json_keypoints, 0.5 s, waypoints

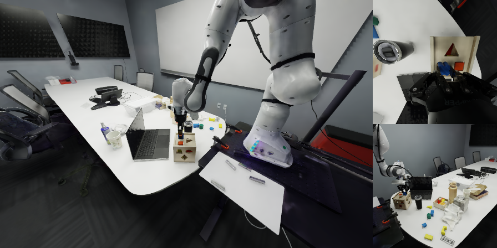R 402 194 156, -1 0 -100, -65 76 0, 35. Camera 1 611 610, 55 -64 -54, -75 -66 3
{"arm": {"points": [403.8, 194.5, 275.8, 420.3, 173.1, 155.7, 384.6, 214.8, 156.0]}}

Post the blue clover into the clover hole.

{"arm": {"points": [405.3, 195.3, 276.7, 426.5, 169.1, 156.6, 382.2, 220.8, 156.8]}}
